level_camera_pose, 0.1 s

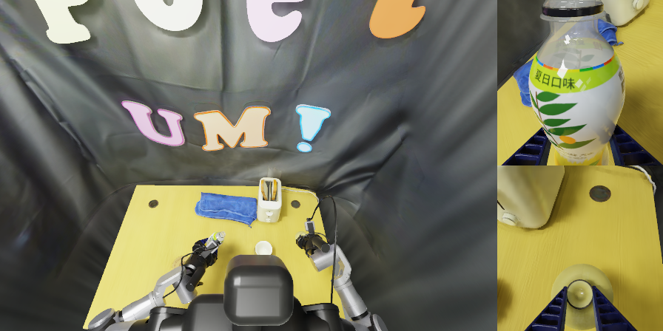R 317 1147 518, -10 71 70, 99 0 14, 28. L -141 1123 463, 30 51 80, 73 42 -55, 56. Camera 1284, 2 76 65, 100 -3 0
R579787380490571570599500514028 L465781366530551580573542445056

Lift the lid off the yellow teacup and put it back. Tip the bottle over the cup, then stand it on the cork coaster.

R579787379490571570599500514018 L457782364532548582578536449042
